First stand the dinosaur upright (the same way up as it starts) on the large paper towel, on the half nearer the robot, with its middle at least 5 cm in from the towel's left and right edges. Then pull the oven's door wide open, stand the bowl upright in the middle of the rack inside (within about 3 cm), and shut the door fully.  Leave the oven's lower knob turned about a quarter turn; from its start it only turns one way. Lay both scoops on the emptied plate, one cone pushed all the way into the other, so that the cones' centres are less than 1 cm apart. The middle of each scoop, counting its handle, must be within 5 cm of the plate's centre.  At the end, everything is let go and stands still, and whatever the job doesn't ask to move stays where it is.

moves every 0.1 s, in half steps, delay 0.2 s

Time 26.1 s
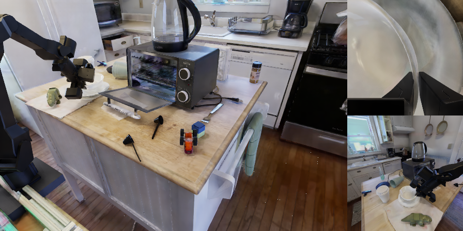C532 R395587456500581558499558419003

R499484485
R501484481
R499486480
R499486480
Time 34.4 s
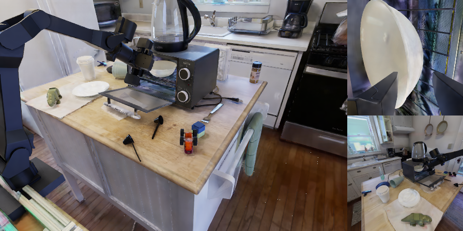C532 R472565451546561565464579451030

R488488481490488488500
R485488482484482481500
R485488482482480479500
R485490482481478476500
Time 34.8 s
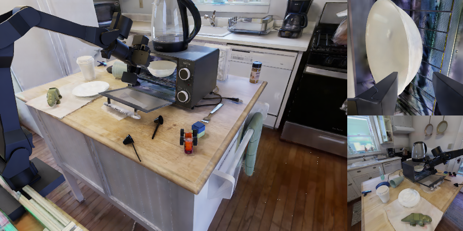C532 R470562447546561565472579446030

R487488482482476474500
R488488481479476475500
R485488482481478476500
R488486481481478476500
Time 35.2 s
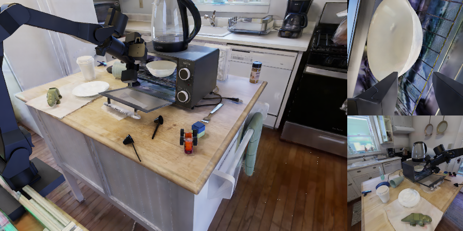C532 R467558444546561565495575434030

R487488482481476476500
R492494488488486485500
R498500495496496494500
R501506498
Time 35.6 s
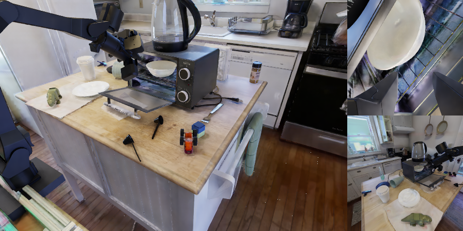C532 R465555441546561565518565426030

hold
hold
hold
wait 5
R498502495498498499500
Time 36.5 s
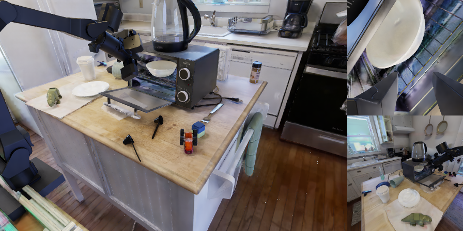C532 R465555440546561564519564426030

R490506488496494494500
R484512475492488486500
R476522461487482478500
R469530450482476474500
R461534443480472469500
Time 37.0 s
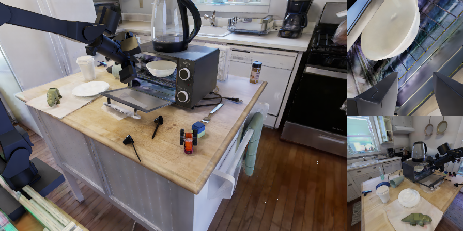C532 R463558436546561564527560424030

R457542437477470466500
R456548435477470464500
R454552434477470464500
R457556433477470464500
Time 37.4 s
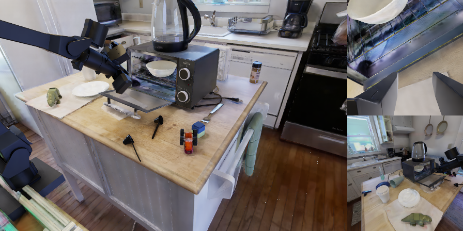C532 R455565424546561565553540425030

R459556438478472466500
R463550446481474470500
R470542455484478475500
R477534466488484481500
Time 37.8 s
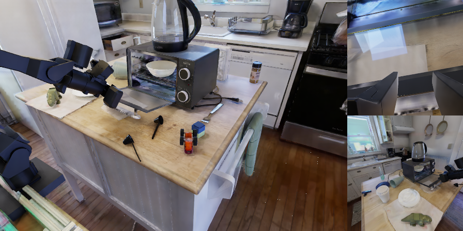C532 R446575411547560565574514434030

R486520480493490489500
R496506492498496495500
hold
hold
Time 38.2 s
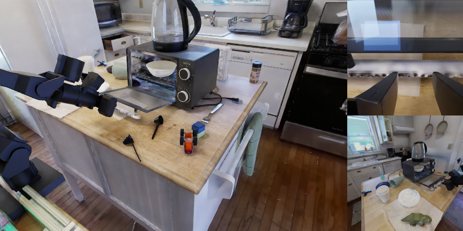C532 R442581405547559565581501442030

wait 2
R505506508500500500494
R512514515500500500494
R515518516500500500488
R515518516500500500488
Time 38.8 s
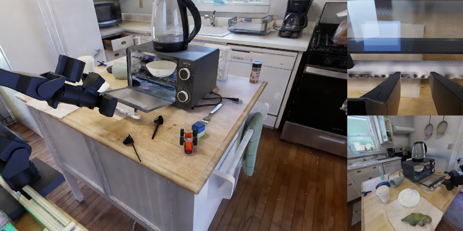C532 R443582406547559566581500442023

R515520518500500500490
R510514512
R510512512500500500495
R511514517
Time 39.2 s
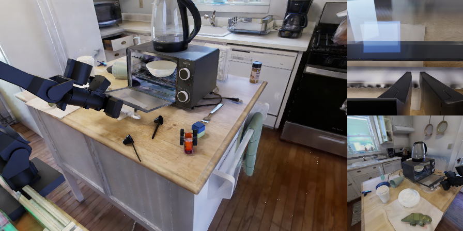C532 R446585410547559566581500442004

R510500514497500501500
R507480509497502503500
R504478506
R504476506497500503500
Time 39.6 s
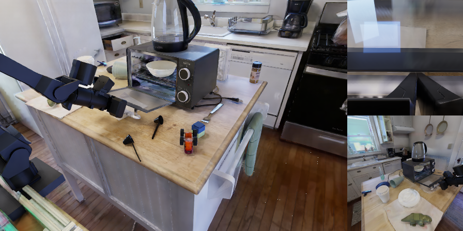C532 R448586412546560565581500442000

R506472507
R507466509497500503500
R505470510495500502500
R507468509495500502500
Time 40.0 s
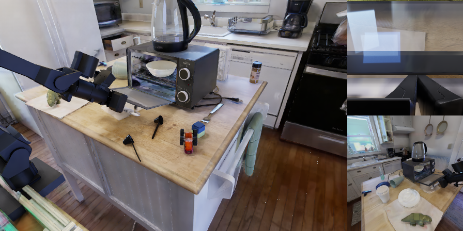C532 R448582413545564563581501441000

R507468511497500503500
R508468512497500503500
R508474512495500502500
R508472514495500502500
